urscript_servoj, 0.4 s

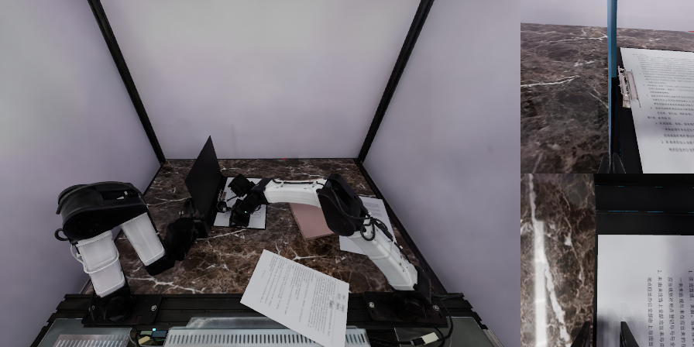R joints 59 144 118 -35 -15 -26, 292 120 22, 4 53 -85, 100 -7 0, 22. L joints -47 104 11 72 -38 -19, 297 237 58, 94 -10 -32, -8 -99 9, 1. Camera -165 3 675, 76 0 -65, 0 -100 -1
servoj([1.0355, 2.5167, 2.0575, -0.6085, -0.2540, -0.4470]) # right
rq_move(198) # right
servoj([-0.8152, 1.8181, 0.1978, 1.2512, -0.6713, -0.3333]) # left
rq_move(252) # left

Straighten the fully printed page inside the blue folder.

servoj([1.0226, 2.4263, 2.0154, -0.6531, -0.2620, -0.4598]) # right
rq_move(196) # right
servoj([-0.8174, 1.8244, 0.2125, 1.2458, -0.6339, -0.3386]) # left
rq_move(255) # left
